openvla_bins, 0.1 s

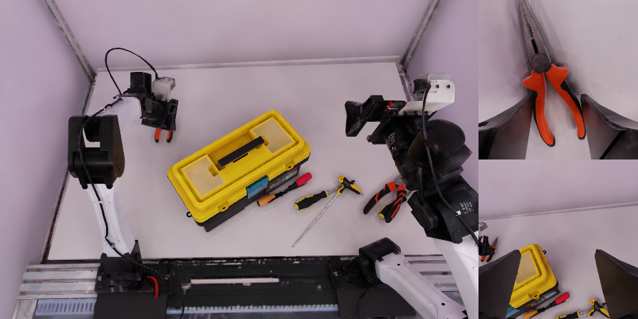R 260 -106 686, -13 -83 54, 98 -2 21, 89. L -243 -116 1163, 24 -2 97, 94 24 -23, 54. Camera 956, -4 -51 -86

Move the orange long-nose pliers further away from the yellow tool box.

128 128 128 128 128 128 255 121 129 127 128 135 140 40
